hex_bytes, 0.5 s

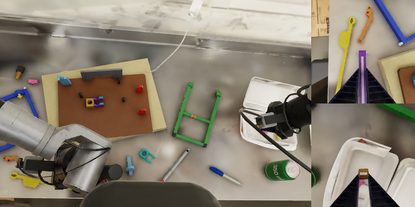R 495 823 216, -26 96 -6, -20 0 98, 20. L -192 832 67, -50 87 4, 3 -3 100, 15. Camera 878, 13 94 32, 99 -14 0

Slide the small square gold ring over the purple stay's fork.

AAF8EB7707AB99370CFFF7B7A8F5DC6106FD6A9FFF
